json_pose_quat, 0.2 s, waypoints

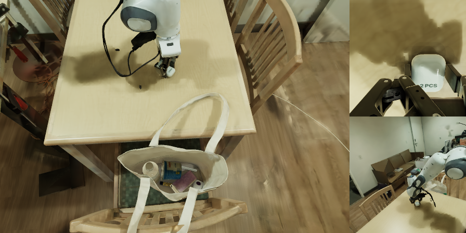R 703 -129 9, 0 0 -100, 76 65 0, 53. Camera 560 -702 740, 13 44 -89, 96 -27 1
{"arm": {"position": [0.703, -0.129, 0.009], "rotation": [0.002, 0.415, 0.910, -0.001], "gripper": 0.053}}

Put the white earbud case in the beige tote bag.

{"arm": {"position": [0.700, -0.130, 0.010], "rotation": [-0.001, 0.415, 0.910, -0.003], "gripper": 0.012}}
